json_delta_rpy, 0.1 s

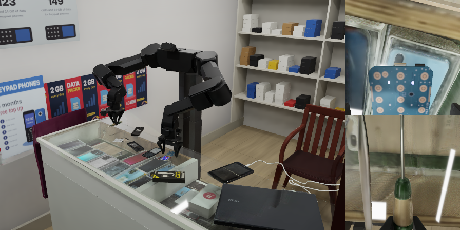R 439 -220 50, 1 0 -100, 6 -100 0, 14. L 470 238 12, 0 0 -100, -20 98 0, 74. Base. Camera 1609 1238 772, -71 -61 -34, -65 76 0

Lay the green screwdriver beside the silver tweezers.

{"right": {"position": {"x": 0.0, "y": -2.1, "z": -7.5}, "rotation": {"roll": -0.1, "pitch": 0.1, "yaw": -0.3}, "grip": 0.00}}
